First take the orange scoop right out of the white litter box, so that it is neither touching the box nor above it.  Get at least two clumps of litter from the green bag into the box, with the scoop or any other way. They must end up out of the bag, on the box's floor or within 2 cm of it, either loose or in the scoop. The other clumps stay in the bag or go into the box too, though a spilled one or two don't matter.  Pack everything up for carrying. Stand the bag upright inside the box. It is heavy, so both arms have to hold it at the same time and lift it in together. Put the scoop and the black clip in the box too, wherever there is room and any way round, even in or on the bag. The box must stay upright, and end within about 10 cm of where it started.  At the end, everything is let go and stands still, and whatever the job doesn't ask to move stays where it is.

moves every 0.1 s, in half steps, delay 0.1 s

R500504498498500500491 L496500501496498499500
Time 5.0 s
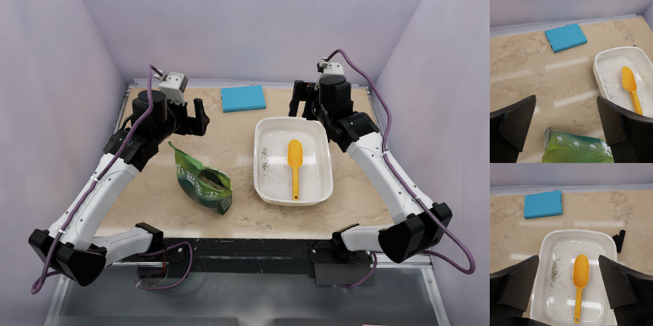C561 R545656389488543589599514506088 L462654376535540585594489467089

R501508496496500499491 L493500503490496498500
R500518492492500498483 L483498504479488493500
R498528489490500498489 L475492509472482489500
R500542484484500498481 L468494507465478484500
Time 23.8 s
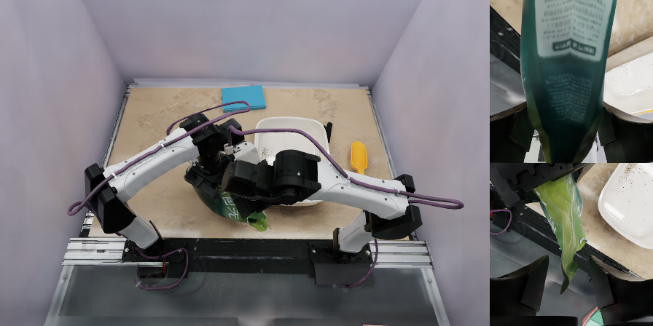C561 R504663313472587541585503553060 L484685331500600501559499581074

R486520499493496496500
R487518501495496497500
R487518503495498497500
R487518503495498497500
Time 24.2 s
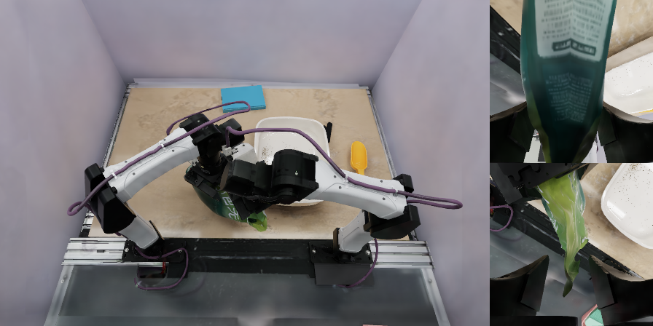C561 R503664313471588539584504554060 L484685331500600501559499581074

R489518502499498498460
R492514500500498498460
R496506499504498501460
R498498500505500505478
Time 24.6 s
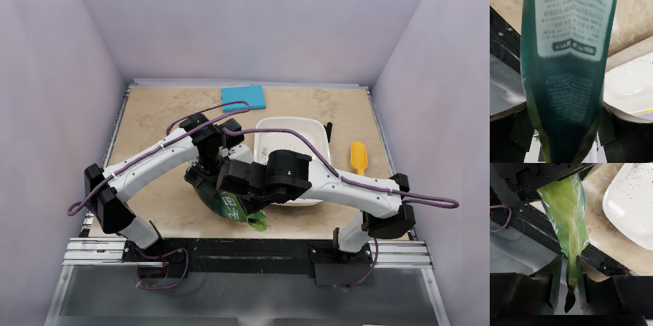C561 R502666313473588538584503554020 L484685331500600501559499581074

R498498500505500505483
R496494501504502507491 L507498504
R498492500503502507491 L510498502
R498492500503502505491 L510498502
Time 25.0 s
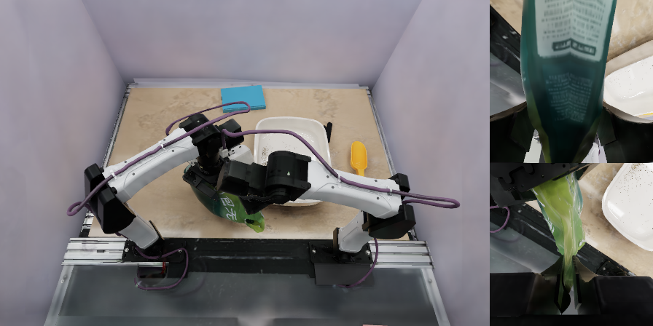C561 R502667314473588538584502554010 L482686331497600501559500581074

R498492500503502505491 L510498502
R498492500503500505491 L508498502
R498492500 L508498502
R498492500 L506498501
R497494497 L504498501
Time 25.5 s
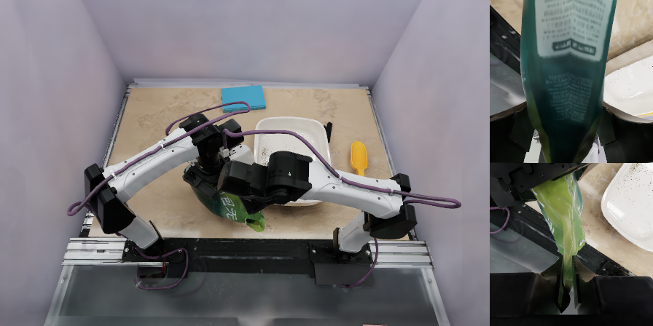C561 R502667314473588539584502554010 L482686331498600502559500581074

R497494497
R496494499
R496496499
R494496499
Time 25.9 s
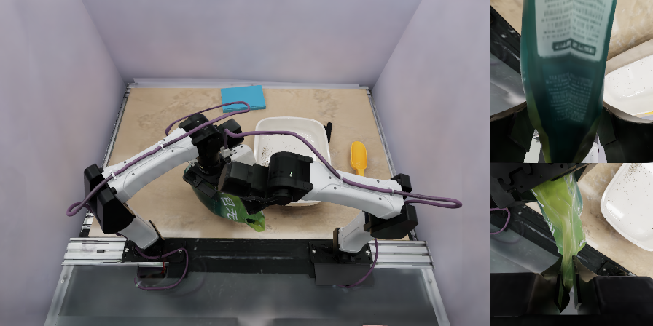C561 R502667314472587540584502553010 L483685331498600502559500581074

R494496499
R494496499
R496496499
R496496499
R496496499
R496496499
R496496499
R496496499
R496496499
R496496499
R496496499
R496498499
R497494497 L502498499
R497492493501500502491 L500496498502500499490
R497488487506498501491 L497490493506498499490
R494484480510498500491 L494484492511498498490
R492480471512498501491 L489474487516498500490
R492478465515500499491 L485470484520498501490
R490482471517502496491 L483468494526498502490
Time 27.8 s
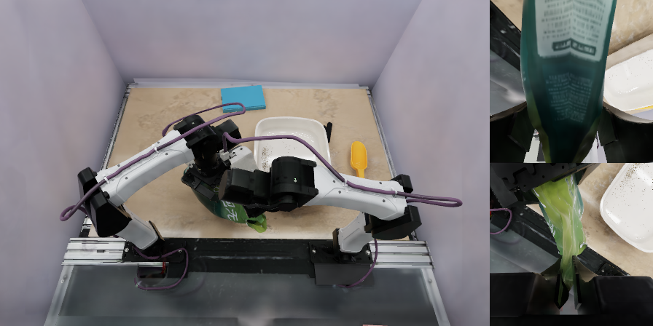C561 R502663311470584545583500556010 L483682329502600503557496582074

R489486479522504495491 L478466507532498505490
R486490505528506494491 L475464537539500507490
R488492526534508494491 L475460564545500509490
R488494544539510493491 L476458587552502508490
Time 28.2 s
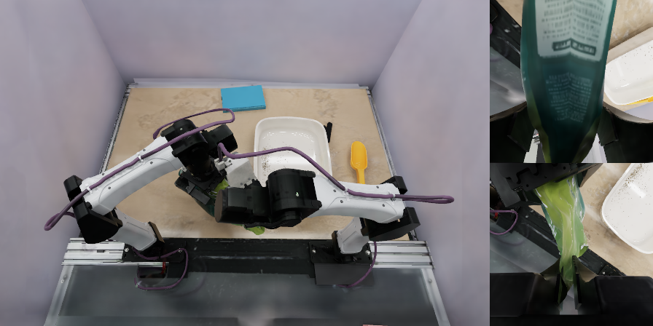C561 R500659307467579552582497557011 L480677326502599511557489582074

R487494556545510492491 L473454598558502507490
R482494566547508491491 L471450606560502506490
R481494572551508492491 L470444612564502507490
R494492579548514497491 L486440620561508510490
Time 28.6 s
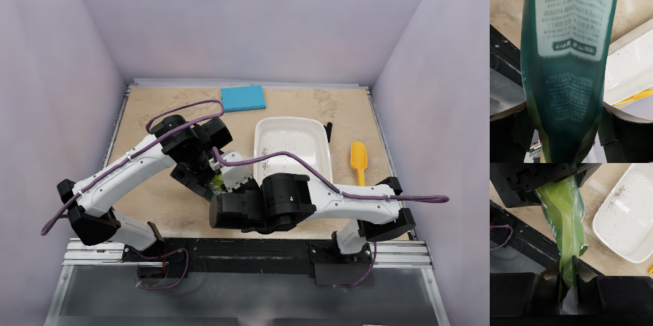C561 R497656312467570564582488555011 L478672333503597526557477579074

R507494586543520500491 L505438628560516516490
R519496578535522500491 L517444619552518516490
R529496579529524499491 L533446623550520516490
R531498579529524499491 L535446623550520516490
